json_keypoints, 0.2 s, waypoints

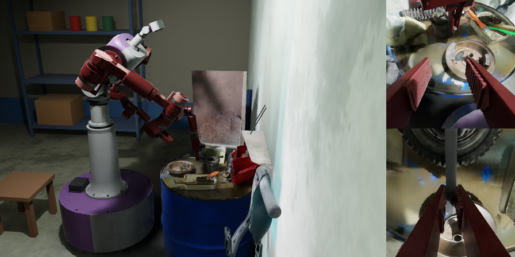R 414 25 79, 13 2 -99, 16 -99 0, 9. L 239 87 156, 74 -21 -63, -27 -96 0, 38. Camera 572 -1778 923, -10 93 -34, 99 10 0
{"right": {"points": [398.4, 22.0, 198.0, 411.7, 38.9, 79.0, 416.5, 10.2, 79.0]}, "left": {"points": [150.4, 112.5, 232.3, 231.5, 58.7, 156.2, 247.4, 115.0, 156.0]}}

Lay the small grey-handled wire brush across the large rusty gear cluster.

{"right": {"points": [398.1, 22.1, 197.1, 409.9, 47.2, 78.1, 417.8, 2.6, 78.1]}, "left": {"points": [150.5, 112.3, 232.5, 231.5, 58.5, 156.4, 247.5, 114.8, 156.1]}}
